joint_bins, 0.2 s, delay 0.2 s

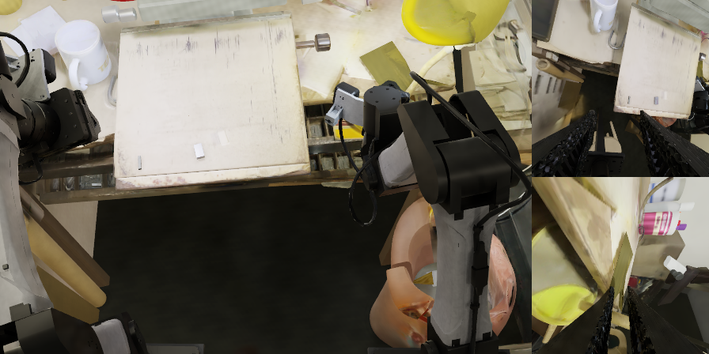R joints 13 126 49 56 24 -80, 504 -192 22, 92 -23 -33, 32 -9 94, 20. L joints 21 73 78 -71 16 -2, 273 288 235, 46 -11 -88, 26 -93 26, 59. Camera -114 7 854, 46 3 -89, 2 -100 -2

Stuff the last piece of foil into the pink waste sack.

128 128 128 129 128 129 39 128 128 128 128 128 128 162
